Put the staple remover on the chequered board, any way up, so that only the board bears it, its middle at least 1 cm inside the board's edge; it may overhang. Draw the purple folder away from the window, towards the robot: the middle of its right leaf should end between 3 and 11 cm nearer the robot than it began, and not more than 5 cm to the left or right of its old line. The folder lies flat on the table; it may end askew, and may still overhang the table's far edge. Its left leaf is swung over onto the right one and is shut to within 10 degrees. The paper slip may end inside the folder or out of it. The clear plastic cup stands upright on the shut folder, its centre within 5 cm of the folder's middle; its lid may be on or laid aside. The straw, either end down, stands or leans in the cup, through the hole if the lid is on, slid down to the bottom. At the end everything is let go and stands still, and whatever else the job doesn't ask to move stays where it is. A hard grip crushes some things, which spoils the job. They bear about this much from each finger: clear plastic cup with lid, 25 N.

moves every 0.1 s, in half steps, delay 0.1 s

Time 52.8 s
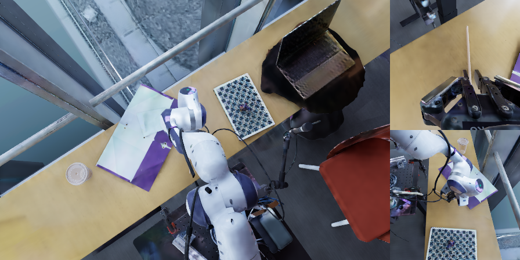C582 R491856285501582443400501500019e516726233

R499510504
R499506502
R499504502
hold
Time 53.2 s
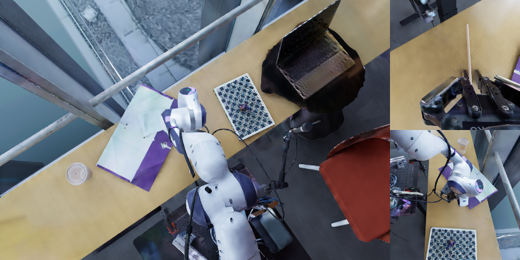C582 R491857285501582443400501500019e516727233

hold
hold
hold
hold
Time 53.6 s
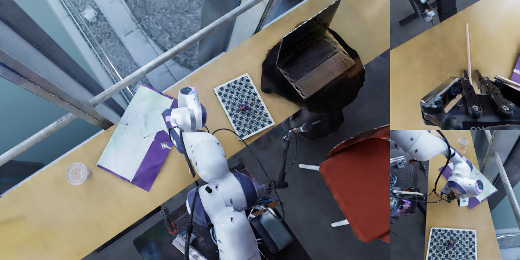C582 R491857285500582443400500500019e516727233

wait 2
R500504500
R500506500
R500506500
R500506500
R501506498
R501506498
R501506498
R501506498
R501506498
R501506498
R501506498
R501506498
R501506498
R501506498
R501506498
R501506498500498500480
R501506498500498500480
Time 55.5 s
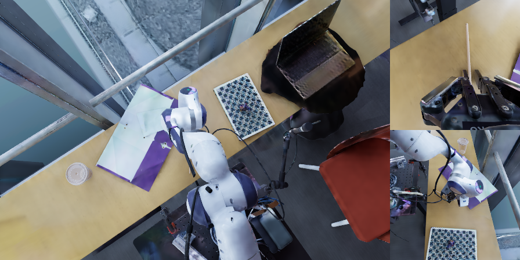C582 R491857285500582443400500500011e516727233

R501506498500498500483
R501506498501500498494
R501506498
R501506498
